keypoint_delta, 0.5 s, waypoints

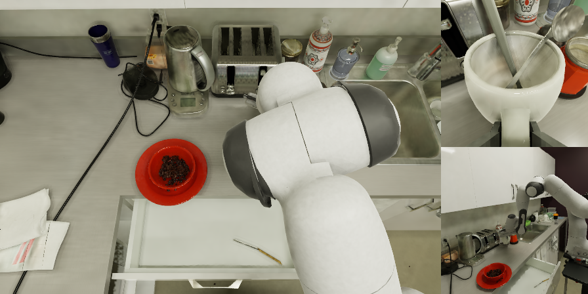R 185 809 542, 22 87 44, 90 -1 -44, 6. Camera 1141, -1 89 45, 100 1 0

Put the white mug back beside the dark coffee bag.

R657483644443498501437499525
